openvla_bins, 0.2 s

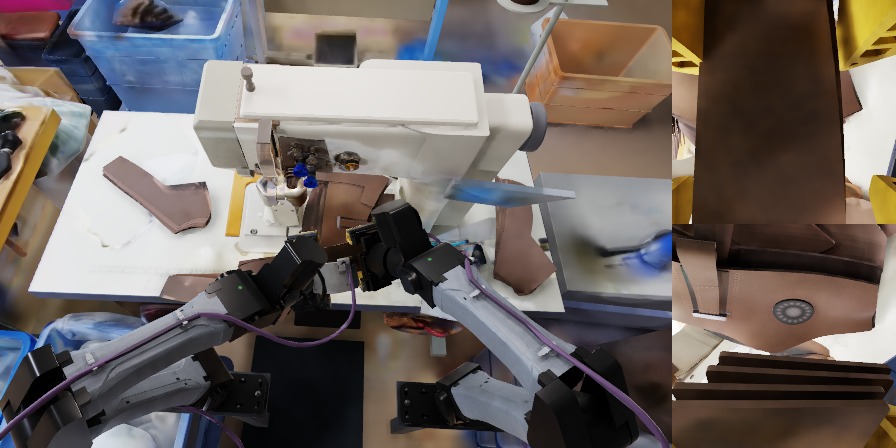R 41 62 810, -46 1 89, 23 97 11, 61. L -31 79 788, 37 -17 91, 18 98 11, 85. Camera 864, 2 -49 -87

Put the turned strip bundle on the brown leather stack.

128 128 128 128 128 128 117 128 128 128 128 128 128 232
